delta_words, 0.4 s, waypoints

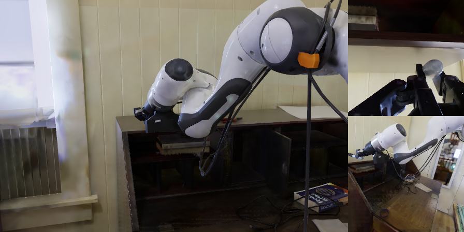R -87 238 1087, -30 55 78, -94 0 -35, 17. Camera 394, 0 20 98, 100 0 0

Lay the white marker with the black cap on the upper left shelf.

R right 17 up 5 near 44 tipaway 0 close 17
